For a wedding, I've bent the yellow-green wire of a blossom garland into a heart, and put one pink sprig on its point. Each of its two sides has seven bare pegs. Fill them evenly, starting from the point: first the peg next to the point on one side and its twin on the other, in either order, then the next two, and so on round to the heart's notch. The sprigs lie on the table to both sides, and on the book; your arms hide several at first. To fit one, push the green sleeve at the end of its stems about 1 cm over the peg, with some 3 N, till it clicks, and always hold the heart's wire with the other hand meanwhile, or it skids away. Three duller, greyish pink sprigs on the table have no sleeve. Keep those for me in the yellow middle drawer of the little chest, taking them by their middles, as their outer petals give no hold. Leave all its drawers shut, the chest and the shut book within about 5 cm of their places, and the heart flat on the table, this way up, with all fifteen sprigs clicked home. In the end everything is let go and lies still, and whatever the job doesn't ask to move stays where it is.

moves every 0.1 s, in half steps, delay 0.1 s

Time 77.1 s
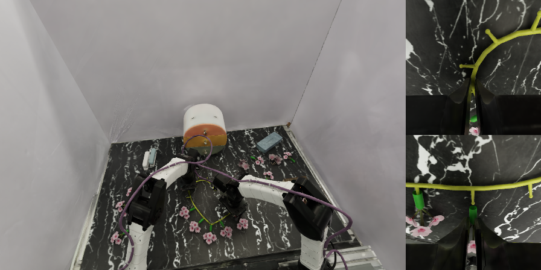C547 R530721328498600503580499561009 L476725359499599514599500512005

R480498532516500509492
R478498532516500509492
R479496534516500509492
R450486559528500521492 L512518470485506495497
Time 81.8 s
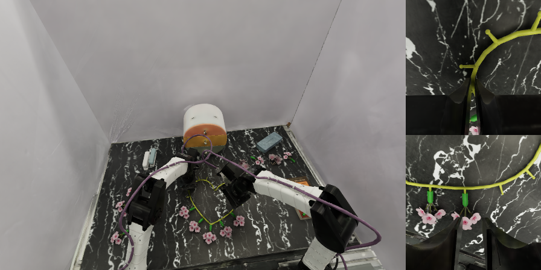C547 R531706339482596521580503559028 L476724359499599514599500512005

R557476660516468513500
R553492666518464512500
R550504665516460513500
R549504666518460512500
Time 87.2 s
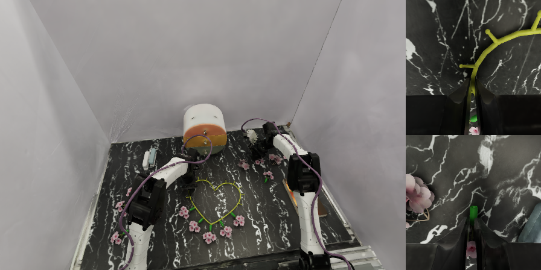C547 R564723414454583531555499584009 L476725359498599514599500512005

R502500495
R502500495
R502500495
R502500495
R502500495
R502500495
hold
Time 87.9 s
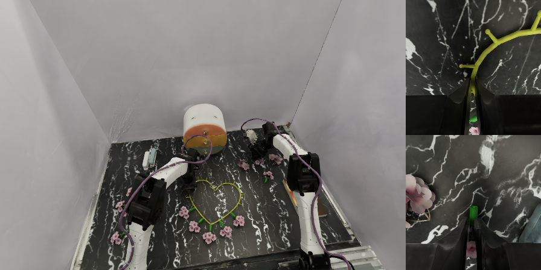C547 R563723413454583531555499584009 L476725359498599513599500512005

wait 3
R501482502504500500492
R500464504509500501492
R498426505515500500492
R497386503520500501492
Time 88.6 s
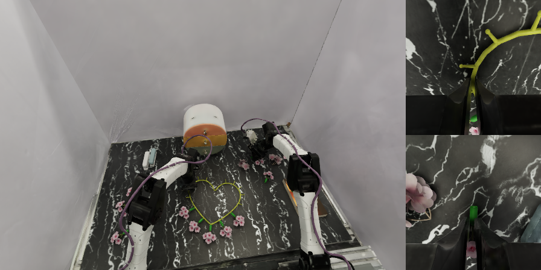C547 R563723413454584530555500584009 L476725359498599513599500512005

R489364472519500499492
R480356439514500497492
R468386386504498494492
R453418355499498492492
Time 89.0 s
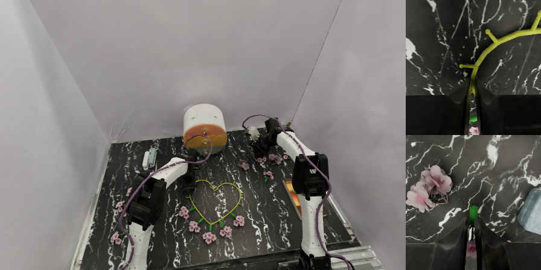C547 R563709407455583533555496584009 L476725359498599513599500512005

R447458334494500490492
R448476338496502489492
R451480349500504489492
R453480355503504490492
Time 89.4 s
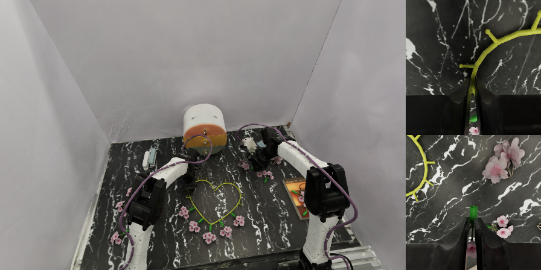C547 R556703381459588525552500585009 L476725359498599513599500512005

R455480361503506490492
R455482361503506490492
R461500380501508491492
R469518394499510492492
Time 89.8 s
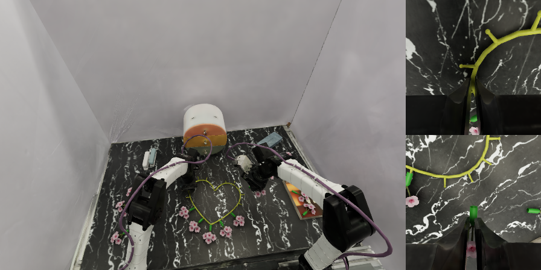C547 R548702354464591521550500586009 L476725359498599513599500512005

R482550438497510493492
R490576476497510493492
R495580509503510497492
R491580521506508498492
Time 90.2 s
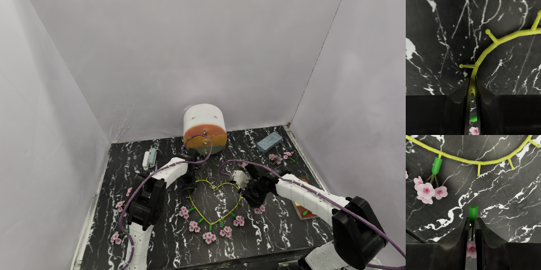C547 R545707338469594516551502586009 L476725359498599513599500512005

R487566522507504502492
R484548524509502505492
R482534526511500506492
R484526524509500507492
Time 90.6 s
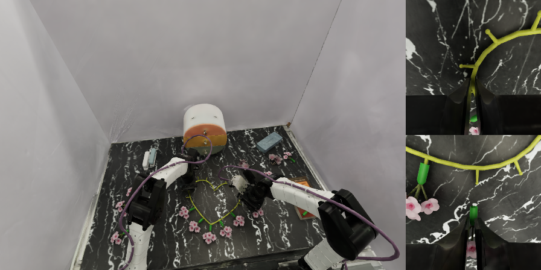C547 R545718338472595516554501584009 L476725359498599513599500512005

R484524519509500505492
R485524517507500506492
R487520511504500505492
R491516510
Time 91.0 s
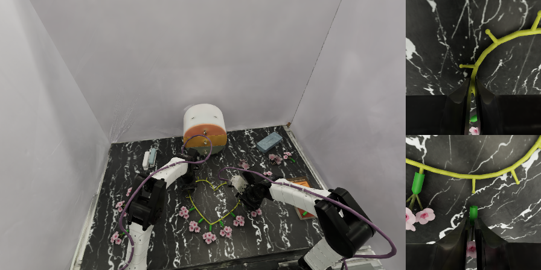C547 R544720340470594519554500584009 L476725359498599513599500512005

R490512508
R492510507
R491510506
R491510506
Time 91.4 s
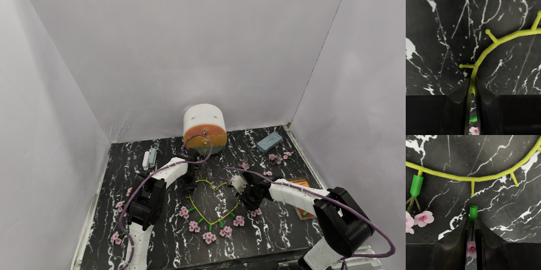C547 R544720340470593519554500584009 L476725359498599513599500512005

R493510503
R494506502
R496502500
hold
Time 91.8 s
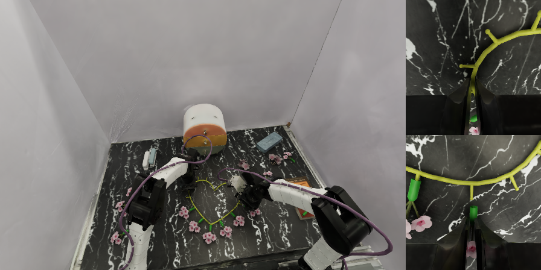C547 R543722341469593520554500584009 L476725359498599513599500512005

hold
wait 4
R497500499500502500492
R494502500503502501492
R494502502
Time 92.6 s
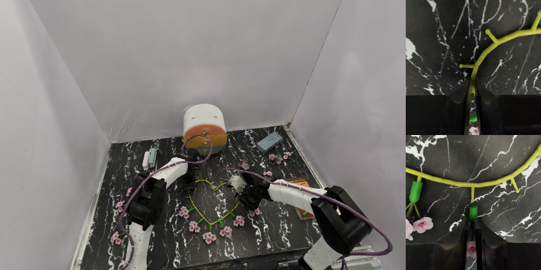C547 R543722341468593520554500584009 L476725359498599513599500512005

R497500503
R498498507
R500498506
R500498506
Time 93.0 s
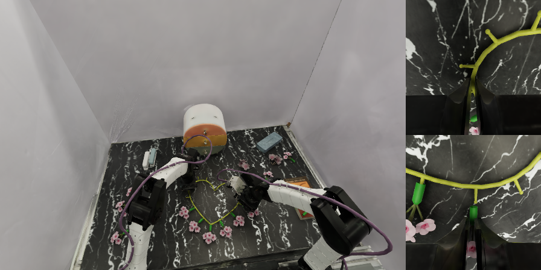C547 R542722340468593520554500584009 L476725359498599513599500512005

R500498506
R501498504
R501498504
R501498504
hold
R501498504
hold
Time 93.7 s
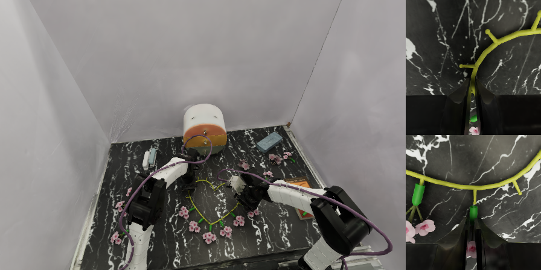C547 R542722341468592521554500584009 L476725359498599513599500512005

hold
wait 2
R494496507501500504492
R487494511503500507492
R483492511504502509492
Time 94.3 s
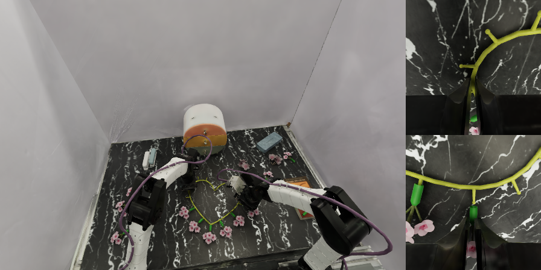C547 R542722341468592521554499584009 L476725359498599513599500512005

R479492513503502512492
R478492511503502512492
R476490510501500514492
R474490510503500514492
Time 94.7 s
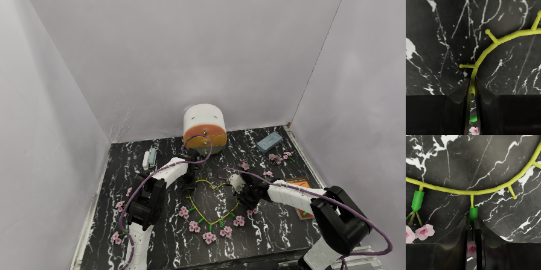C547 R540721343466591523555499583009 L476725359498599513599500512005

R473490513504498516492
R451470533514494525492 L518518480490504491497
R426450553525490535492 L536534460479508485496
R403428571536486546492 L556530446473512474497
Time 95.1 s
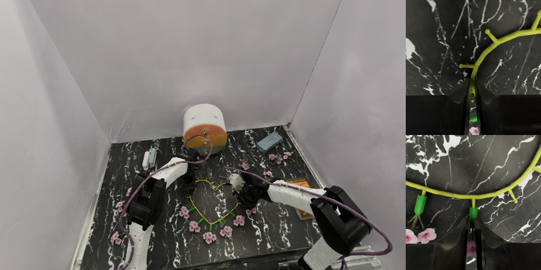C547 R539721343464590524556500583009 L476725359498599513599500512005

R380404588545482560492 L580524431468518463497
R373396591548480563492 L588522429467518461497
R370390590548480563492 L593520426467520459497
R372392585548478561492 L596520427469522459497
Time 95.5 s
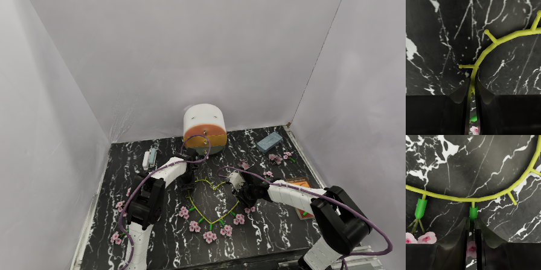C547 R538720345462589526556499583009 L475725359500599512599499513005

R374392584546478561492 L596520427469522461497
R394414570538482552492 L579524439473518470497
R414434555529486540492 L562528450479514478497
R432448544523488532492 L548528459483512483497
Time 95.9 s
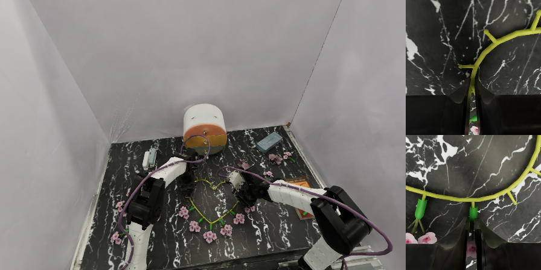C547 R538720345462589527556499583009 L475725359500599512599498513005

R448462531516490524492 L536530466486510491497
R459470523511492517492 L526528474489508494497
R473480513507492512492 L516526481491506499497
R483488505503494507492 L512520487496504501497
R492496497499494503492 L506514493500502504497
R497498493498496501492 L504506499501502504497
R502502488495496498492 L503496503504502505497
R500502489495496498492 L505498502503502503497
R500502489496496500492 L505498502
R501502491 L505498502
R501502491 L505498502
R501500491 L505498502
R501500491 L505498502
R502500493 L505498502
R500500496 L503498503
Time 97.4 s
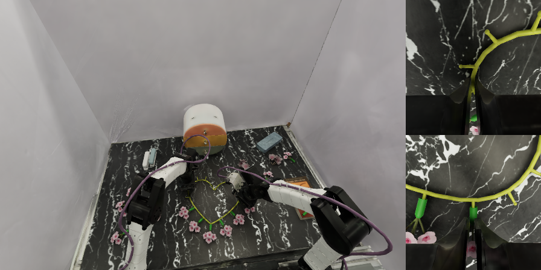C547 R538720344462589526556500583009 L475725359500599512599499513005

hold
hold
L500498504
hold
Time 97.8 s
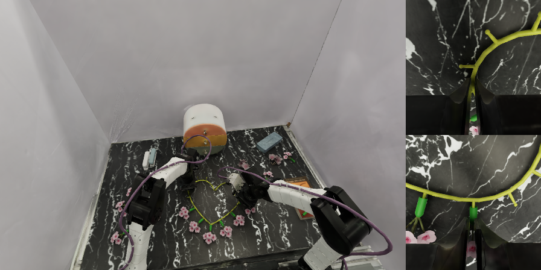C547 R539721344462589524555501583009 L476725359499599512599499512005

hold
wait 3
R499498503
R497498503503500501514 L498494501503500501519
R497498503503500501514 L498490501503500501519
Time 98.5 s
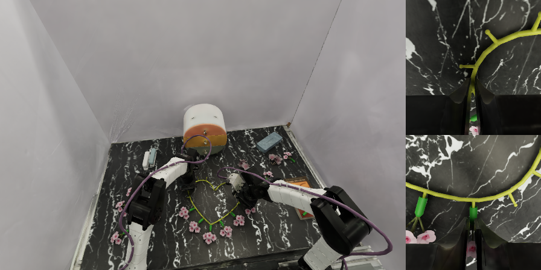C547 R539721343462589524555501584009 L476725359499599512599500512005

R495496504503500501513 L500484500503500501516
R496494506 L504476499
R497490508500510500500 L505460502507500495500
R497488508496520500500 L507442506510500492500
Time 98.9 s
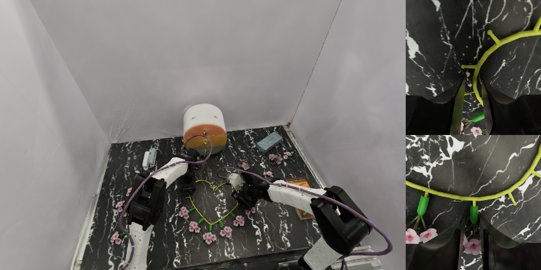C547 R538721343462589524555501584022 L475725359497599513599502512022

R497484510482548498500 L500410506517502489507
R503484507470574495500 L497378508525506486507
R509490505460596490500 L464372480523520489505
R517496500456606487500 L429388446517536493500
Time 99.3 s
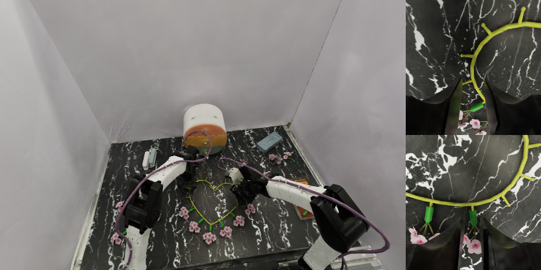C547 R536717347464590526569507572022 L476715360499598520599498510028

R521504494460602486500 L387430409508552499500
R525506492466596485500 L359462399504560500500
R525508492473580485500 L349484396507568502500
R524508495479566485500 L356490402511574500500
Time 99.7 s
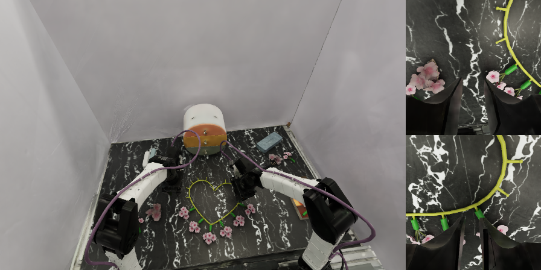C547 R535715348476594522592515536022 L458704346502597524600500492028

R522508500484558487500 L363490410515578500500
R522508502486554486500 L367490413517582500500
R522508506487566484500 L368494412519584499500
R520508512486580482500 L371498409517584500500
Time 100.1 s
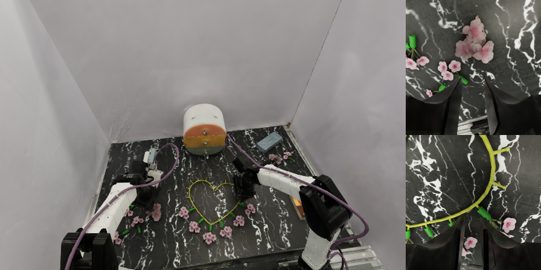C547 R535716348483597520598515511022 L433702330506596526593503465028

R520508513486582482500 L390516412515586500500
R523510510488578481500 L408532420515586500500
R525510503491562482500 L449556447514582497500
R525510499493550483500 L477566470513574495500
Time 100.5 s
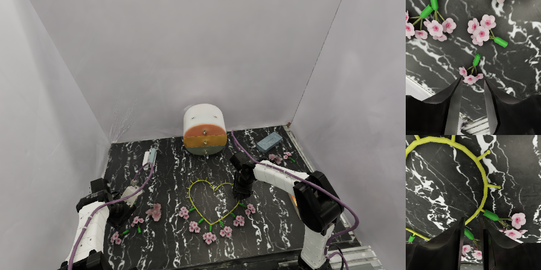C547 R535716351492598518597512479022 L411704316510595528579509440028

R525508497496534484500 L505558496515560494500
R525506497497522486500 L513546512516544491500
R523506499499514486500 L513528516516526491500
R523506499499512487500 L513514516513514490500
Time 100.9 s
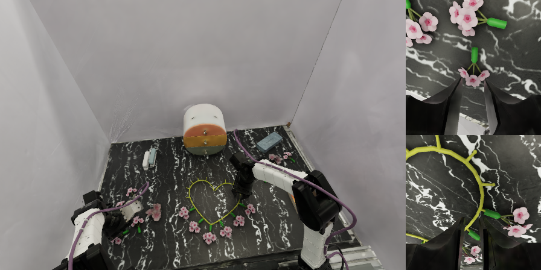C547 R535716351496599517593510466022 L408712313517595526561511422028

R522506500499510487500 L515510511511508489500
R521506498499508487500 L516508507508506488500
R514506499499504492500 L519510503506504487500
R508502499 L518510502506504487500
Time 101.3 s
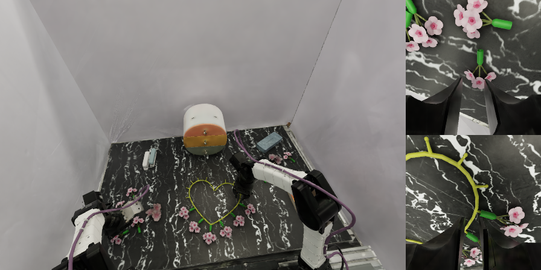C547 R537717351501599516592506462022 L408712314516595528558514420028

L518508502504502488500
L513506501503502490500
L508502503502500493500
L505500502
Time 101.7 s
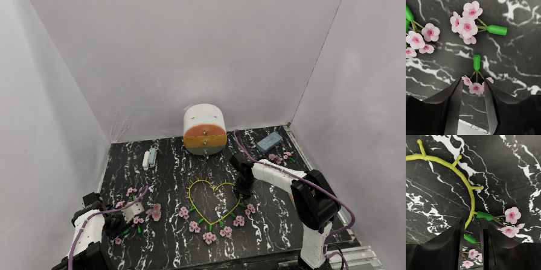C547 R538717350503599516592504461022 L409713314521593529557513419028

hold
hold
hold
hold
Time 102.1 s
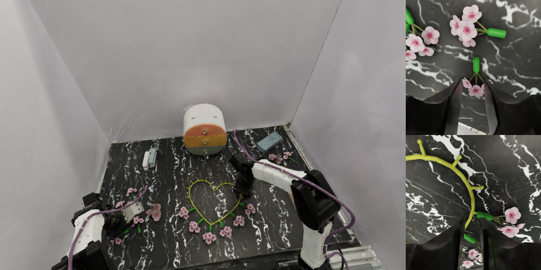C547 R538717350503599516592504461022 L410714315523593530558512419028

R496510500498500501500 L497512497497496497500
R494518500497500499500 L497526497491492495500
R496530501495500498500 L497540497488494492500
R496538501495500498500 L497548499486494491500
R496536506495500498500 L497546499488496492500
R494530507 L497538499489496494500
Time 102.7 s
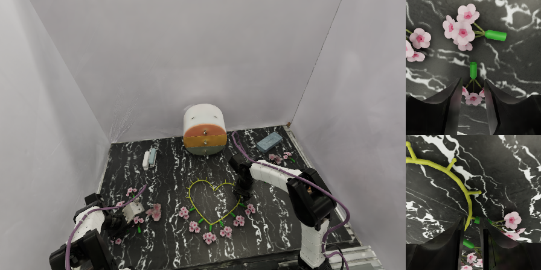C547 R539721350505599513592500461022 L410719314527593524559504419028

R493522509 L496524500495496498500
R493514509 L497514499
R492510507 L497506499
R494508507 L499504498
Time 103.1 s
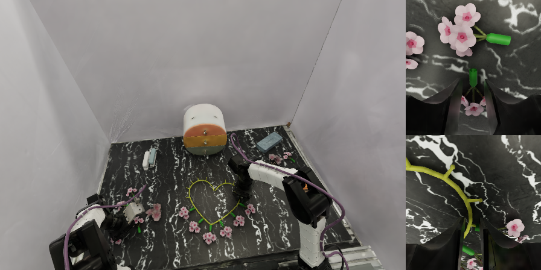C547 R539723350506599511592499461022 L410723314528593521559501419028

R495508504
R497508503 L499502496
R497508503 L500502496
R496508501 L500502496
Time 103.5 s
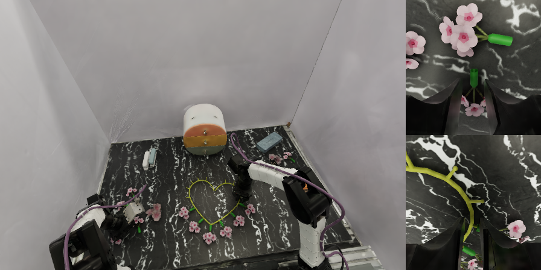C547 R538724351505599512592500461022 L410723315528593522560501420028

R499506498500500500478 L499502496497498499472
R501504497497500499478 L499500498498500501472
R502502495497500499488 L497500499498500501483
R502502495 L497500499498500501492
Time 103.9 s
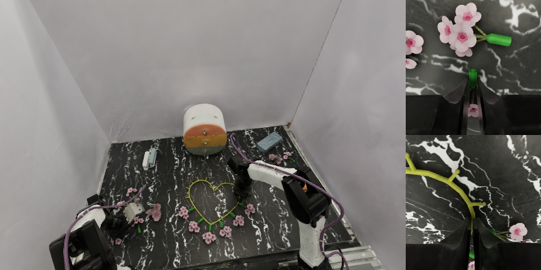C547 R538724351505599513592501461004 L410724314528593522560500420009

R502502495 L497500499498500501492
R502502495 L498500501498500501492
R502502495
R502502495
R502502495
R500502496
R500502496
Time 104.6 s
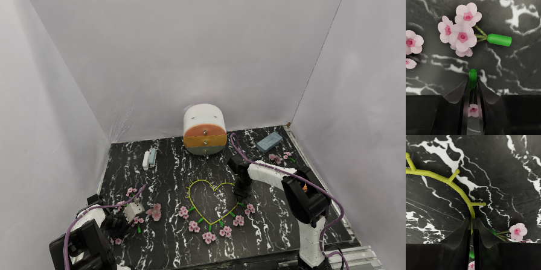C547 R538724351505599513592501461004 L410724314528593521561500420009

R501502497
R501502497
R501502497
R501502497
R501502497
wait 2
L493482505509500505492
L491466510515500511492
L491426521527502519492
L495388530539504528492
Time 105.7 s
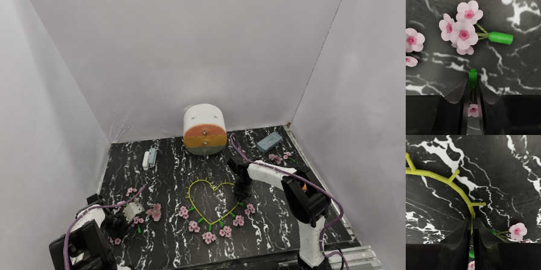C547 R538724351505599513592500461005 L409722315526594523561503421009

L532376532528508521492
L569382528511512513492
L618418543493516505492
L645452550482512503492
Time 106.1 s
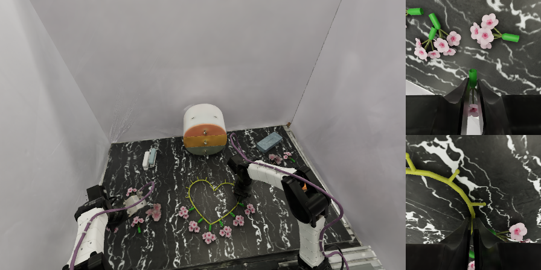C547 R538724351505599513592500461005 L413705321515593535553522418009

L658480562477508503492
L654494572475502503492
L644496581478498504492
L644494585483500505492
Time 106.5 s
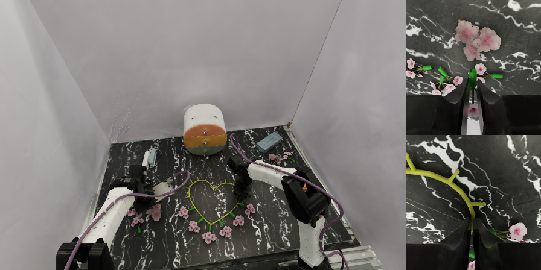C547 R538724351505599513592500461005 L438702334516596522540514409009

L637496579484502504492
L629500571484504504492
L594528547484504502492
L566550525484506502492
